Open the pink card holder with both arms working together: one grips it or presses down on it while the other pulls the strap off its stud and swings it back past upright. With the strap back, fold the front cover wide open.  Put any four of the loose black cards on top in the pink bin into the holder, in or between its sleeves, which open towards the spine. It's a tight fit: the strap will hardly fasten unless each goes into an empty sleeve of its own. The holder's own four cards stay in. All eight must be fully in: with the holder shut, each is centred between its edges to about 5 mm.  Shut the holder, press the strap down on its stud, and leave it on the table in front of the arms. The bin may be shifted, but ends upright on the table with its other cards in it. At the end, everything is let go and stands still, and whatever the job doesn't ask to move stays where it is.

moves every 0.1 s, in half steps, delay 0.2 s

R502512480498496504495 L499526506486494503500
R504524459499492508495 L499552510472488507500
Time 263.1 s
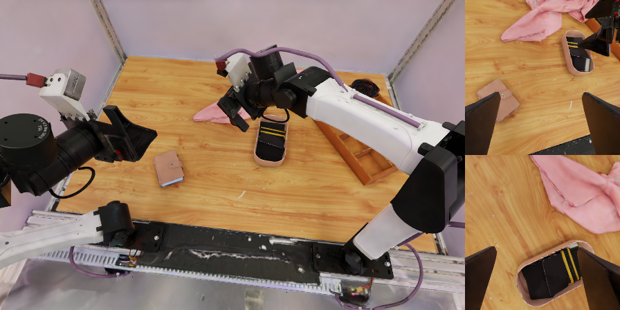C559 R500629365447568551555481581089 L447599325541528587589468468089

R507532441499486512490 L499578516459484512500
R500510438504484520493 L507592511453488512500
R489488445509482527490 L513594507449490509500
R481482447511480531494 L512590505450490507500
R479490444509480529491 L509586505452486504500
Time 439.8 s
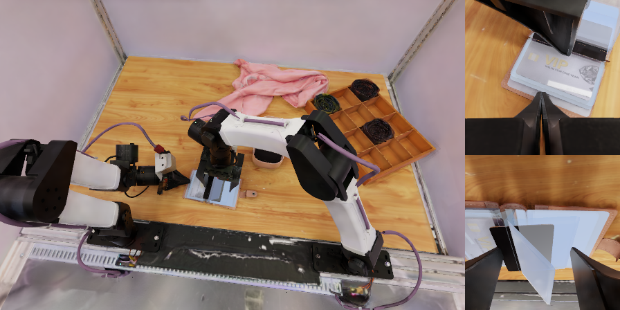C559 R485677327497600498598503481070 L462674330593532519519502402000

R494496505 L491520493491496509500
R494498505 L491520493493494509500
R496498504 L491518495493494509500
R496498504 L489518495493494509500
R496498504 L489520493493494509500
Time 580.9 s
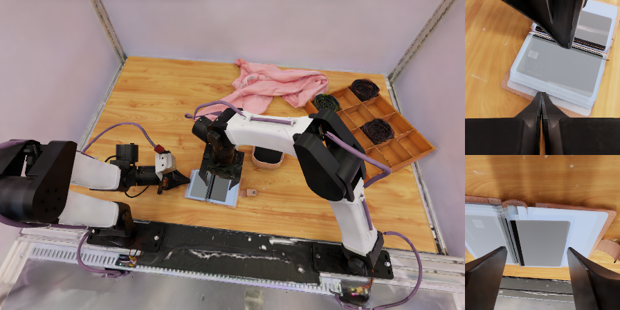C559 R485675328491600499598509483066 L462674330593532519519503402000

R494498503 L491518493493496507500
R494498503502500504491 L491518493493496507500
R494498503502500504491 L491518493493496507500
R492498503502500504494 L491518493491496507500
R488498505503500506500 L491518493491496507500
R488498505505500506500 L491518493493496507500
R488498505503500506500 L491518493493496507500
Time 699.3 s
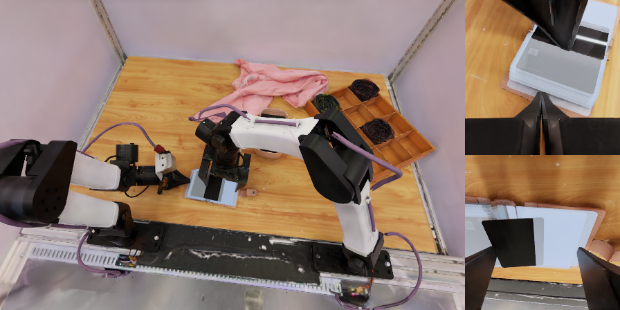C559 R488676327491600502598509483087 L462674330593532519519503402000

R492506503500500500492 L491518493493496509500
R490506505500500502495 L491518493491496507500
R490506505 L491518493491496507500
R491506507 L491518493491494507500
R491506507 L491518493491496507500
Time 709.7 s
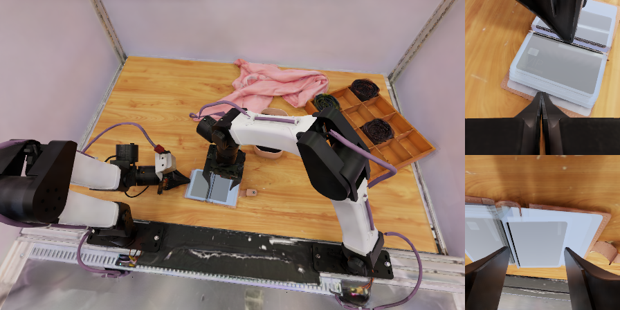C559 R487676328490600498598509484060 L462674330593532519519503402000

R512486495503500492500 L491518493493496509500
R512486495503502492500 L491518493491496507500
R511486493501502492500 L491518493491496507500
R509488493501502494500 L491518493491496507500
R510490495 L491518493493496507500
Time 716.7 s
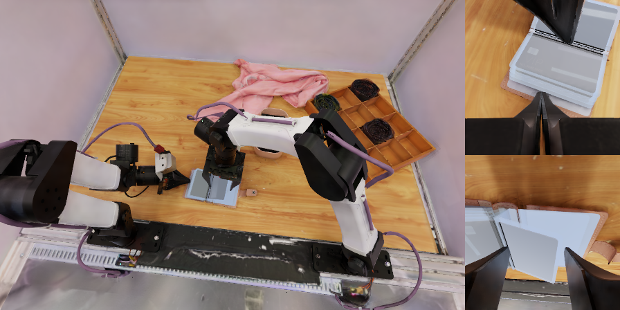C559 R487676327492600500598507483060 L462674330593532519519503402000

R500502500500500500495 L491518493491494507500
R498502500500500502491 L491518493491494507500
R498502500502500502493 L491518493491496507500
R500502500502500502495 L491518493493496509500
L491518493493496509500
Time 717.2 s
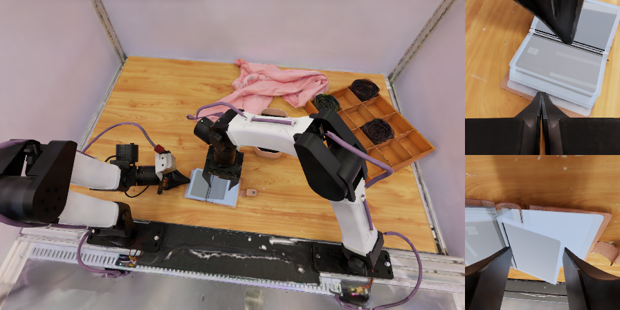C559 R486676328491600500598509484051 L462674330593532519519503402000

R504502500 L491518493491496507500
R506502497 L491518493491496507500
R506502497 L491518493491496507500
R506502497 L491518493491496507500
R506502497 L491518493491496507500
R506500497 L491518493491496507500
R506500497 L491518493491496507500
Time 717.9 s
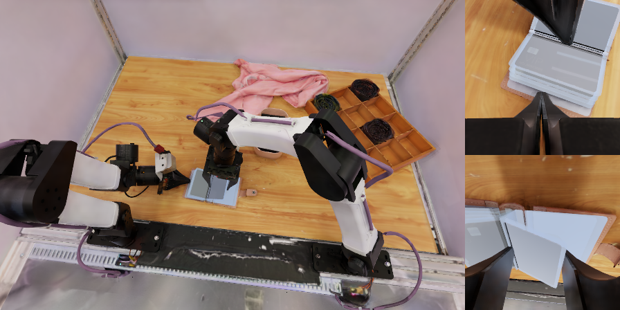C559 R486677328490600500598510484051 L462674330593532519519503402000

R506500497 L491518493491496507500
R506500497 L491518493491496507500
R506500497 L491518493491496507500
R506498499 L491518493491496507500
R500492498 L491518493491496507500
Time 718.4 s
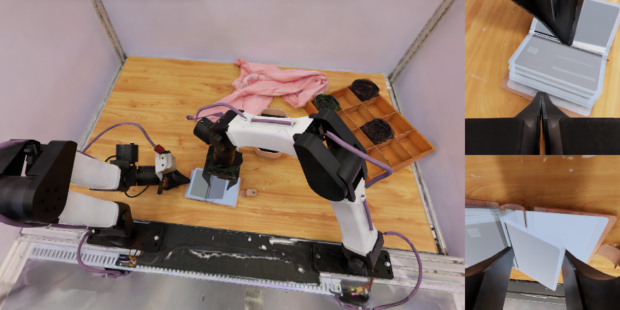C559 R486677328490599500598510484051 L462674330593532519519503402000

R494484499500500502500 L491518493493496507500
R488474501500500504500 L491518493491496507500
R482466502501500508500 L491518493491496507500
R474456502503500512500 L491518493491496507500
R466446505504500518500 L491518493491496507500
R454438506504500524500 L491518493491496507500
R443428509505500528500 L491518493491496507500
R427424511505500530500 L491518493491496507500
R413422514505500530500 L491518493491496507500
R405432513505500528490 L491518493491496507500
R401450513504500524490 L491518493491496507500
R418474505499500512485 L491518493491496507500
R436486502496502504491 L491518493491496507500
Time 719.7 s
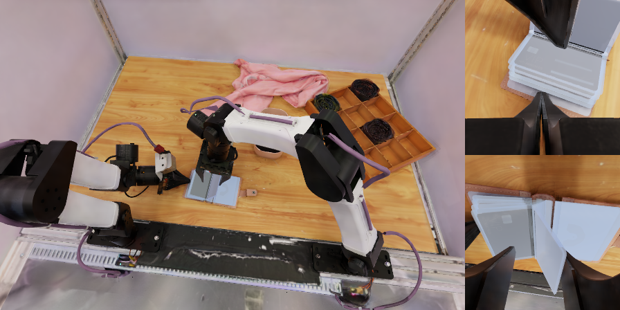C559 R477671330484599504597517485041 L462674330593532519519503402000

R452486500494502503492 L491518493493496507500
R464482497496504504500 L491518493491496507500
R462484497499504506495 L491518493491496507500
R462488499501502508495 L491518493491496507500
R470470499498502502514 L491518493491496507500
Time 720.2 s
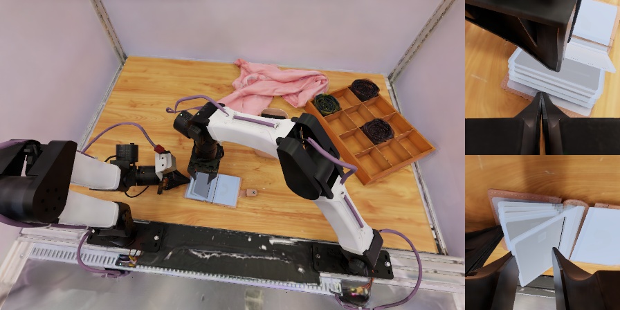C559 R473673330489599501598511484033 L462674330593532519519503402000

R476454496500502500500 L491518493491496507500
R489452495500502498511 L491518493491496507500
R507450491500502496500 L491518493491496507500
R517454492 L491518493491496507500
R514454497500502500500 L491518493493496507500
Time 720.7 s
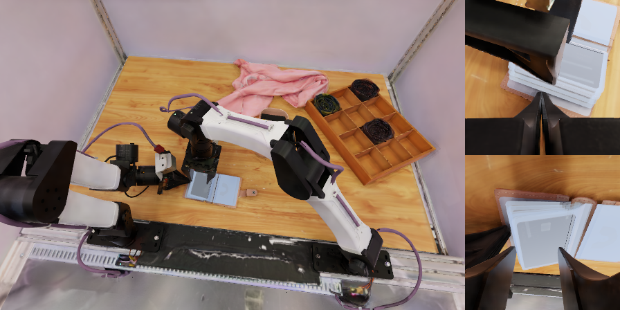C559 R472672330494600500599506485046 L462674330593532519519503402000

R510452499 L491518493493496507500
R510452499502502504500 L491518493491496507500
R512450499 L491518493491496507500
R510444499503502506500 L491518493491496507500
R504440502503500508500 L491518493491496507500
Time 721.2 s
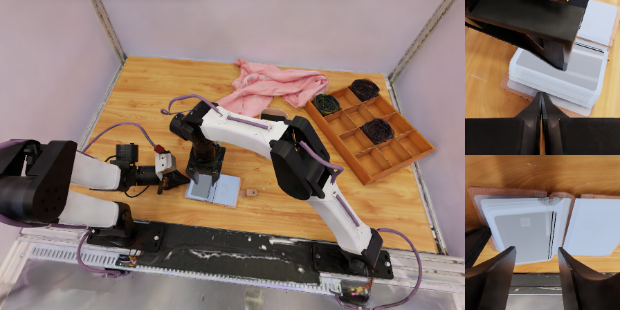C559 R476673328500600497599500484046 L462674330593532519519503402000

R496438504505500510500 L491518493491496507500
R493438507505500512500 L491518493491496507500
R489438509507502513500 L491518493493496507500
R487438509507502515500 L491518493491494507500
R487438509507502515500 L491518493491496507500
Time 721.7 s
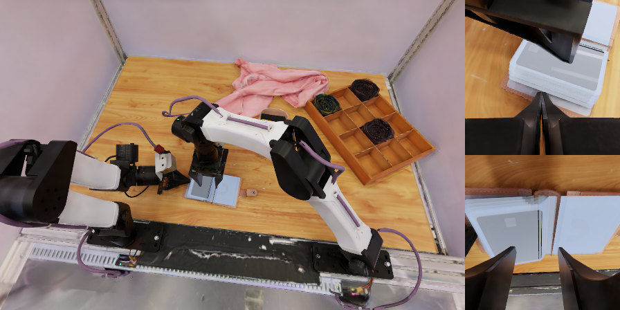C559 R478673327503600496599496485046 L462674330593532519519503402000

R487442507505500514500 L491518493491496507500
R490458505503500510500 L491518493493496509500
R492482503 L491518493493496507500
R494498501 L491518493491496507500
R496504498 L491518493491496507500
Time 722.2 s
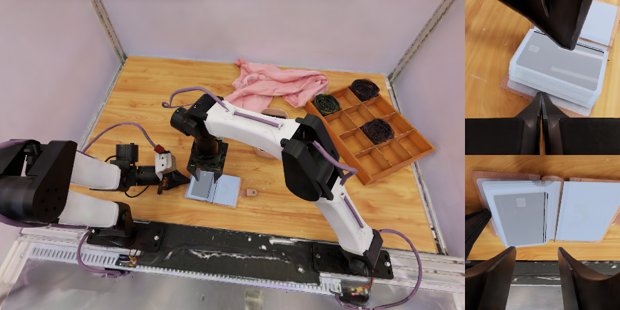C559 R477665329497600500599503484046 L462674330593532519519503402000

R496504498 L491518493491496507500
R496506498 L491518493491496507500
R498508500 L491518493491496507500
R498508500 L491518493491496507500
R500508500 L491518493491496507500
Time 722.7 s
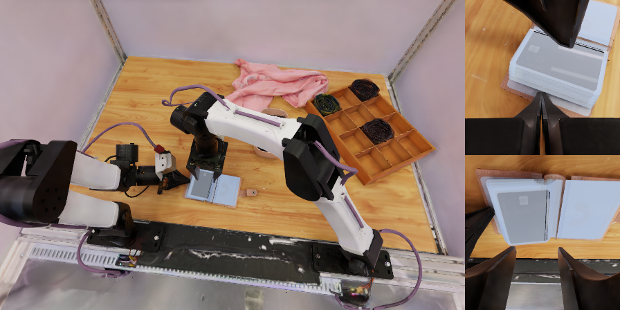C559 R477665328497600500599503484046 L462674330593532519519503402000

R500508500 L491518493491496507500
R500510500 L491518493491496507500
R500510500 L491518493491496507500
R500510500 L491518493493496507500
R502510500 L491518493491496507500
R502506500 L491518493491496507500
L491518493491494507500
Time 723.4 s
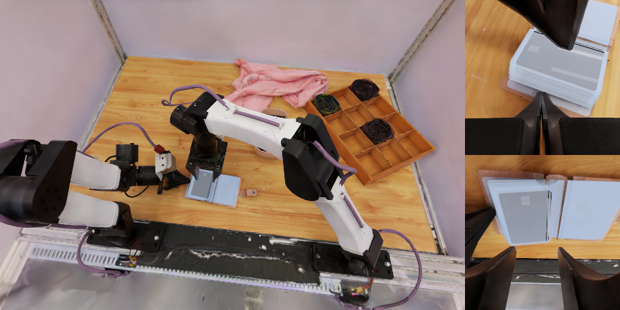C559 R476665329497600499599503484046 L462674330593532519519503402000

L491518493491496507500
L491518493491496507500
R513492511502484500500 L491518493493496509500
R526484522502468500500 L491518493491496507500
R541478536502452500500 L491518493491494507500
R553474547502444500500 L491518493491496507500
R563478551502438500505 L491518493491496507500
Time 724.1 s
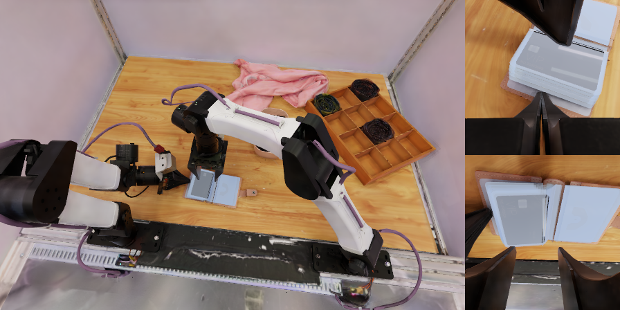C559 R479664331497600499600503493046 L462674330593532519519503402000

R569484552502436498505 L491518493493496509500
R573486552502434498506 L491518493491496507500
R571484556502434498500 L491518493491494507500
R552486539502448500500 L491518493491496507500
R552488541502450500500 L491518493491496507500
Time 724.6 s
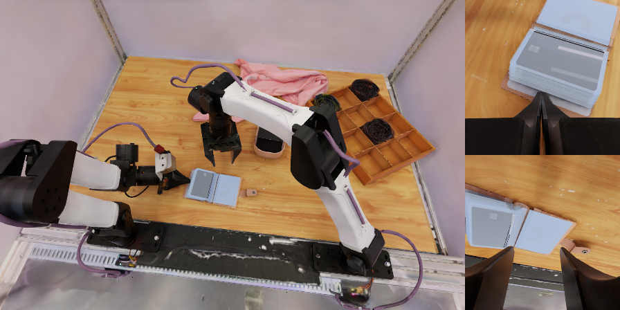C559 R491661343497600500597503526052 L462674330593532519519503402000

R556494541502448500500 L491518493493496509500
R547494536502456500500 L491518493493494507500
R552492543502452500500 L491518493491496507500
R557492551502450500500 L491518493491496507500
R546494542502456500500 L491518493491496507500
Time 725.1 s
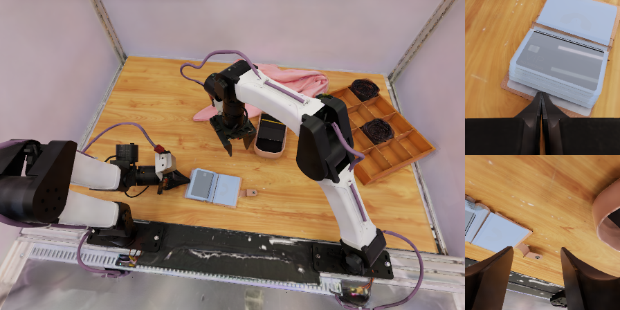C559 R501661352497600500587502549052 L462674330593532519519503402000

R552498545502452500506 L491518493491496507500
R556502547502448500506 L491518493491496507500
R544502538500456500505 L491518493491496507500
R546504544502452500500 L491518493491496507500
R546504544502452500500 L491518493491496507500
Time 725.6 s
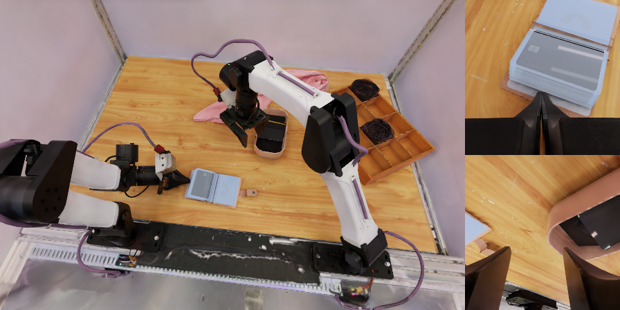C559 R512660361497600500572502569058 L462674330593532519519503402000

R537504533502456500500 L491518493491496507500
R535504533502458500500 L491518493491496507500
R529504530502460502500 L491518493491496507500
R525506528502462502500 L491518493491496507500
R520506526502468502500 L491518493491496507500
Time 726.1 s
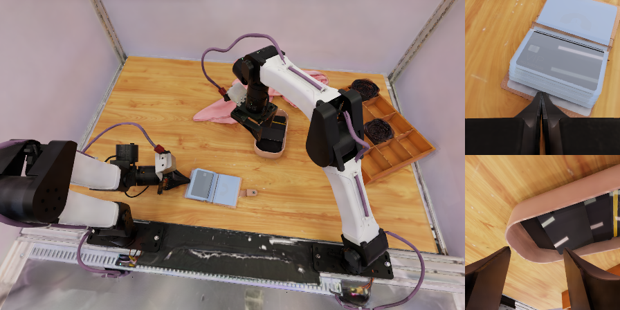C559 R520661368498600500555501584058 L462674330593532519519503402000

R516508523502470502506 L491518493491496507500
R512508517500472502506 L491518493491496507500
R507508515502474502500 L491518493491496507500
R507508513500476502500 L491518493491496507500
R507510515502476502500 L491518493491496507500
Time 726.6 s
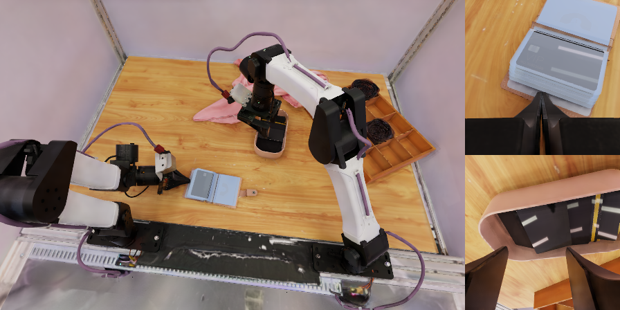C559 R524662371498600500541501591064 L462674330593532519519503402000

R509512515502478502500 L491518493491496507500
R505510512502482502500 L491518493491496507500
R501510508500488502500 L491518493491496507500
R498510502500492500500 L491518493491496507500
R496510500 L491518493491496507500
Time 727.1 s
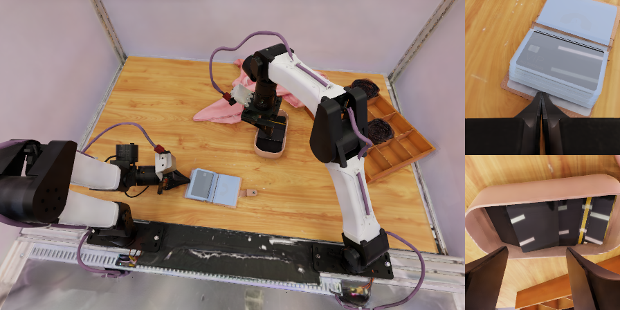C559 R526662373498600500531500595064 L462674330593532519519503402000

R496510500 L491518493491496507500
R496508500 L491518493491496507500
R496508498 L491518493491496507500
R498508498 L491518493491496507500
R500506498 L491518493491496507500
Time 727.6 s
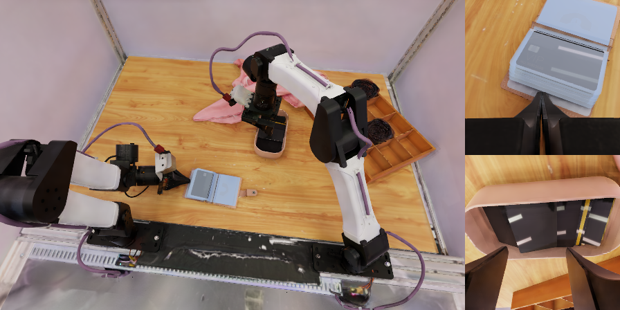C559 R526663374498600500529500596064 L462674330593532519519503402000

L491518493491496507500
L491518493491496507500
L491518493491496507500
L491518493491496507500
L491518493491496507500
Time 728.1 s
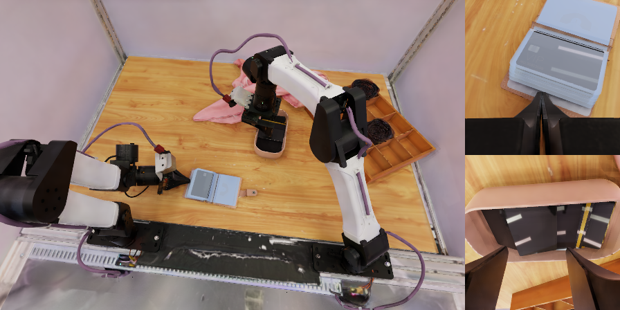C559 R526664374498600500529501596064 L462674330593532519519503402000

R500506496498496498500 L491518493491494507500
R499514494498492496500 L491518493491496507500
R499522492497486492500 L491518493491496507500
R501528490497484490500 L491518493493496509500
R499520494499486492500 L491518493491496507500
R498520496499490494500 L491518493491496507500
R498518502502494496500 L491518493491496507500
R500520504 L491518493491494507500
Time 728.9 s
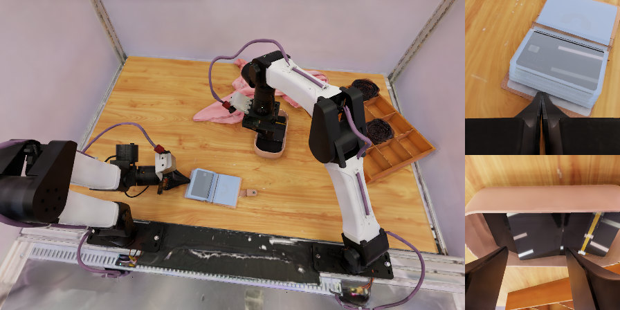C559 R526667372500600498523502597064 L462674330593532519519503402000

R500522502 L491518493491496507500
R500522502 L491518493491496507500
R500522502 L491518493493496509500
R500516502 L491518493491496507500
R500512502 L491518493491494507500
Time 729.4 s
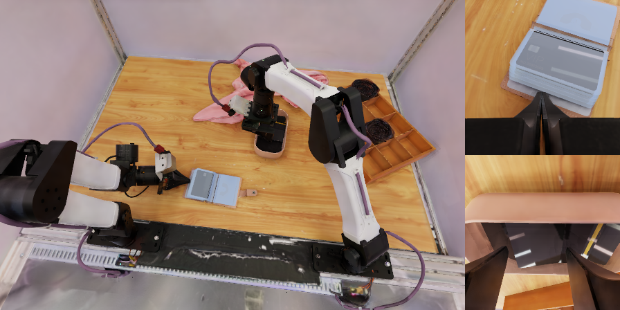C559 R526670372500600498522502598064 L462674330593532519519503402000

R500508502 L491518493491496507500
R500506500 L491518493491496507500
R500506500 L491518493493496509500
R502504500 L491518493491496507500
R500504498 L491518493491494507500
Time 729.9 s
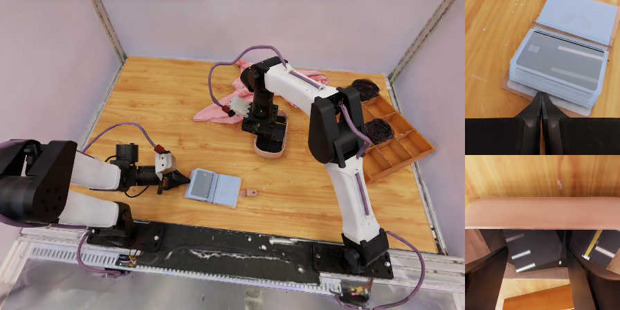C559 R526671372500600498522501598064 L462674330593532519519503402000

L491518493491494507500
L491518493491496507500
L491518493493496509500
L491518493493496509500
L491518493491494507500
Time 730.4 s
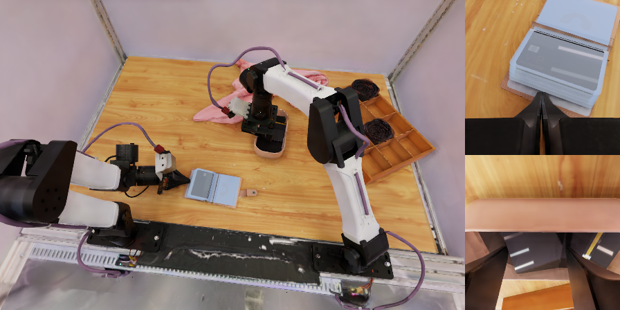C559 R526672372502600499521501598064 L462674330593532519519503402000

L491518493491494507500
R500502498 L491518493491496507500
R500502496 L491518493493496509500
R500504496498500500494 L491518493493496509500
R500504496498500500494 L491518493491496507500
R499502494498500500493 L491518493491494507500
R499502494 L491518493491496507500
R499502494 L491518493491496507500
R499504494 L491518493493496509500
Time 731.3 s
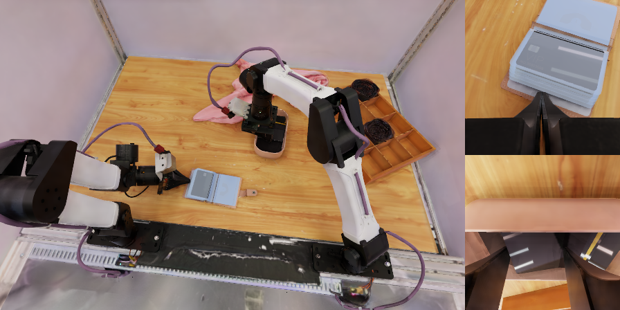C559 R526672372502600499521501598057 L462674330593532519519503402000

R499502494498500500495 L491518493491496507500
R499502494498500500495 L491518493491494507500
R499502494 L491518493491496507500
R499502494 L491518493491496507500
R499502494 L491518493493496509500
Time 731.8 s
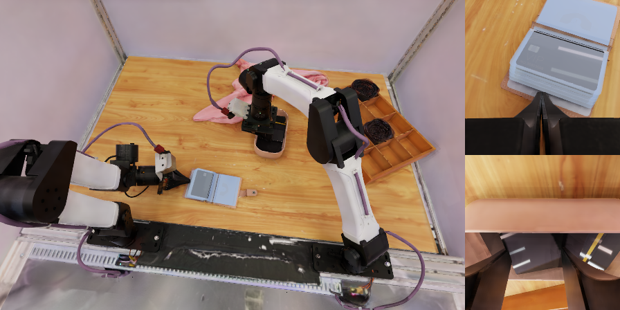C559 R526672372503600499521501598053 L462674330593532519519503402000

R499502494 L491518493491496507500
R499502494 L491518493491496507500
R499502494 L491518493491496507500
R499502494 L491518493491496507500
R499502494 L491518493491496507500
R500500496 L491518493491496507500
R500496498 L491518493491494507500
R500490498 L491518493491496507500
R498486500 L491518493491496507500
R498480502 L491518493493496509500
R498474502 L491518493491496507500
R498458504 L491518493491496507500
R497442506 L491518493491496507500
R495446507 L491518493491496507500
R498460502 L491518493491496507500
R502476498 L491518493491496507500
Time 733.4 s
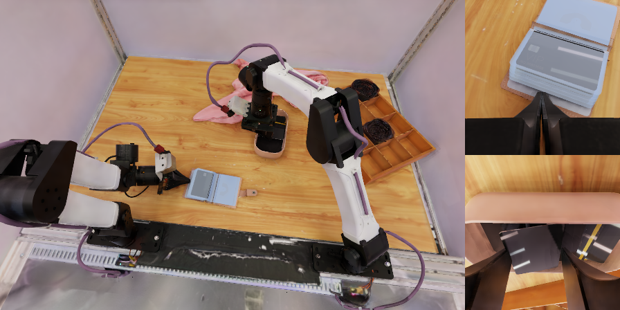C559 R526667373503600499521500598053 L462674330593532519519503402000

R500482498 L491518493491496507500
R498482500 L491518493491496507500
R498482504 L491518493491496507500
R496484504 L491518493491496507500
R498488504 L491518493491496507500
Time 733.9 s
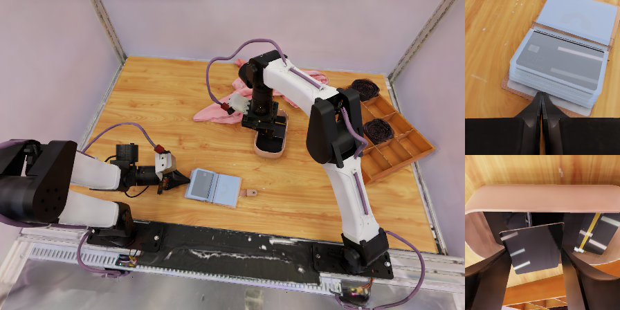C559 R526666372503600498521501598053 L462674330593532519519503402000

R500494502 L491518493491496507500
L491518493491496507500
L491518493491496507500
L491518493491496507500
L491518493491496507500
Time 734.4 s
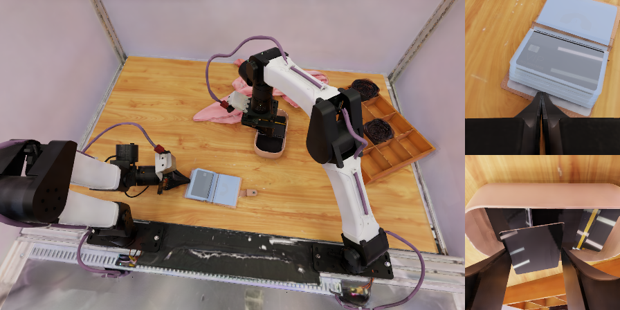C559 R526665372502600498521502598053 L462674330593532519519503402000

L491518493491496507500
L491518493491496507500
R489490493500516504500 L491518493491496507500
R478480482499532506500 L491518493491496507500
R465476469497548506500 L491518493491496507500
R456474458495558507500 L491518493491496507500
R447482445493560507500 L491518493491496507500
R440486435491562507500 L491518493491496507500
R436488432491564509500 L491518493491496507500
R435488428491566509500 L491518493491496507500
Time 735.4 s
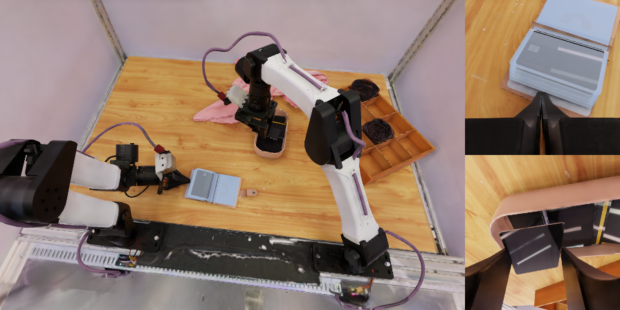C559 R519661367497600497546504589053 L462674330593532519519503402000

R433486426493566509500 L491518493491496507500
R428480432497568510500 L491518493491496507500
R420480437501568512500 L491518493491496507500
R418484439503568514500 L491518493491496507500
R418490439503568512500 L491518493493496507500
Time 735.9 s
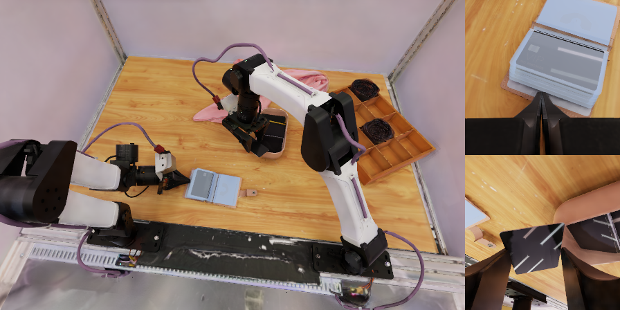C559 R508662353494599490573511567053 L462674330593532519519503402000

R418494441501568514500 L491518493491496507500
R417498445501568514500 L491518493491496507500
R419502449501570514500 L491518493491496507500
R421504453503570514500 L491518493491496507500
R426504459503566514500 L491518493491494507500
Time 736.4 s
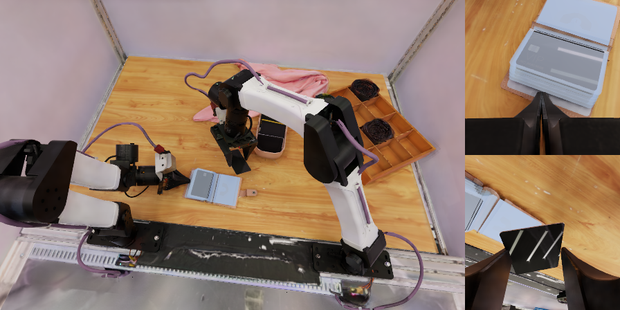C559 R496665340489599490591514538053 L462674330593532519519503402000

R441498473505552514500 L491518493491496507500
R448496483505548514500 L491518493491496507500
R455496488505546514500 L491518493493496509500
R459498486505544514500 L491518493491496507500
R465494487505534512500 L491518493491496507500
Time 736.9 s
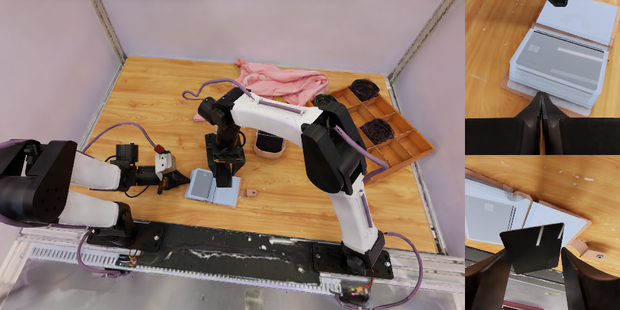C559 R488668333485599493598516510053 L462674330593532519519503402000

R467494491505530512500 L491518493491494507500
R469494495505528512500 L491518493491496507500
R475496494505528510500 L491518493491496507500
R475496492505526510500 L491518493493496509500
R475494492505526510500 L491518493491496507500
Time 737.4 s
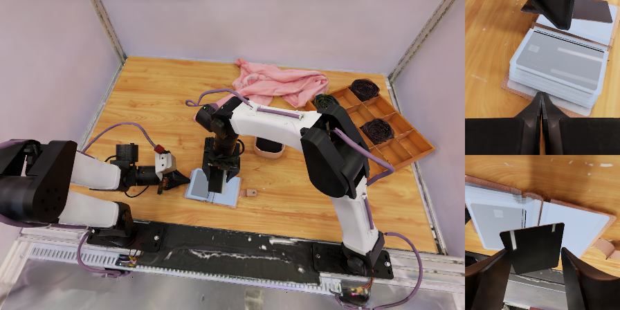C559 R484671330482598495598518494053 L462674330593532519519503402000

R475494494507524509500 L491518493491496507500
R480490500507520509500 L491518493491496507500
R484486503507514507500 L491518493491496507500
R488484505509510507500 L491518493491496507500
R492484505509506507500 L491518493491494507500
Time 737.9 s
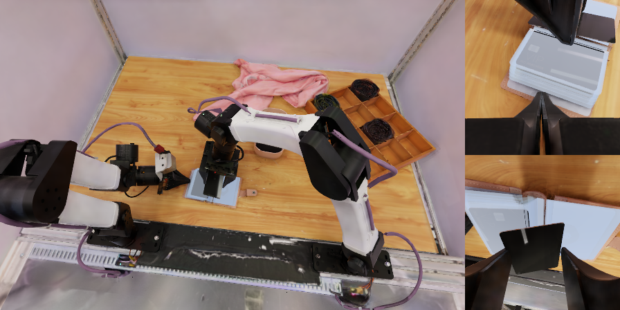C559 R482672328480598496597519484053 L462674330593532519519503402000

R492484505509506505500 L491518493491496507500
R494486505509504505500 L491518493491496507500
R494486505507504505500 L491518493493496509500
R496492502504502504500 L491518493491496507500
L491518493491496507500
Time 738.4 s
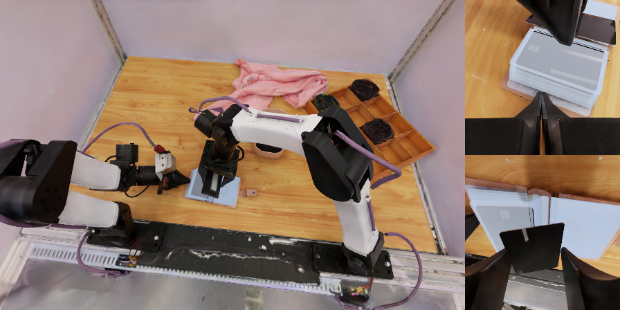C559 R481670328477597498596522482053 L462674330593532519519503402000

R500504502 L491518493491496507500
R502506502 L491518493491496507500
R502506500 L491518493491496507500
R502506500 L491518493491496507500
R502506500 L491518493491496507500
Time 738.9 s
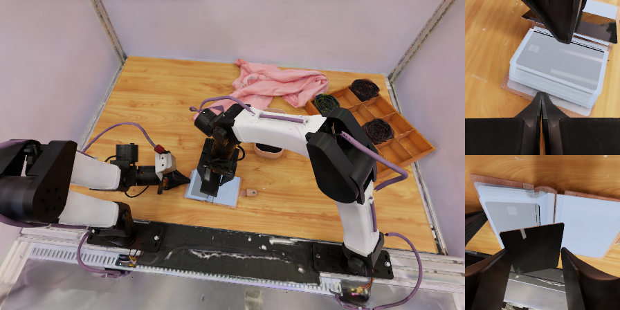C559 R480670329476597500596523482053 L462674330593532519519503402000

R502506498 L491518493491496507500
R502506498 L491518493491494507500
R502506500 L491518493491496507500
R502506498 L491518493491496507500
R502506498 L491518493493496509500
R502504498 L491518493491496507500
R502506500 L491518493491494507500
R502504498 L491518493491494507500
R502504498 L491518493491496507500
R502504500 L491518493493496509500
R502504500 L491518493493496509500
R502510498 L491518493491494507500
R500516498 L491518493491494507500
R500522498 L491518493491496507500
R498524498 L491518493493496509500
R496518500 L491518493493496509500
R494516501 L491518493491496507500
R494516503 L491518493491494507500
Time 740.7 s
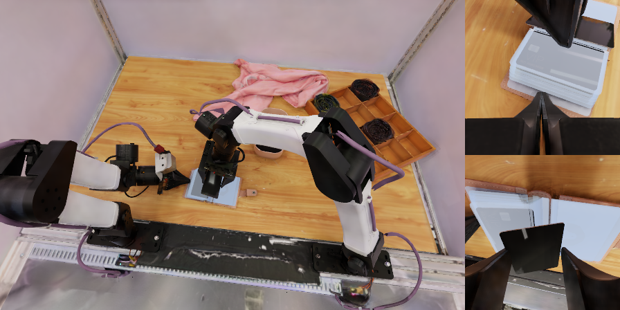C559 R481673328478598499596521482053 L462674330593532519519503402000

R494514501 L491518493491496507500
R494518501 L491518493491496507500
R494518501 L491518493493496509500
R494516501 L491518493491496507500
R496510500 L491518493491494507500
